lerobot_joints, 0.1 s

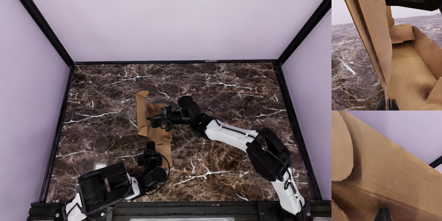R joints 50 136 95 21 -36 -47, 364 127 129, 10 96 -27, 84 6 54, 3. L joints -67 124 35 60 -64 -22, 278 128 33, 97 0 -23, -2 -100 -7, 3. Camera 40 58 908, 42 0 -91, -1 -100 -1
{"right_j1.pos": 50.5, "right_j2.pos": 135.7, "right_j3.pos": 94.5, "right_j4.pos": 21.4, "right_j5.pos": -36.2, "right_j6.pos": -46.5, "right_grip.pos": 3, "left_j1.pos": -67.3, "left_j2.pos": 124.4, "left_j3.pos": 34.6, "left_j4.pos": 60.3, "left_j5.pos": -63.7, "left_j6.pos": -22.0, "left_grip.pos": 3}

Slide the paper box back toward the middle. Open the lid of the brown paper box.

{"right_j1.pos": 51.7, "right_j2.pos": 136.7, "right_j3.pos": 99.9, "right_j4.pos": 11.9, "right_j5.pos": -31.6, "right_j6.pos": -43.1, "right_grip.pos": 3, "left_j1.pos": -67.3, "left_j2.pos": 124.4, "left_j3.pos": 34.6, "left_j4.pos": 60.3, "left_j5.pos": -63.7, "left_j6.pos": -22.0, "left_grip.pos": 3}
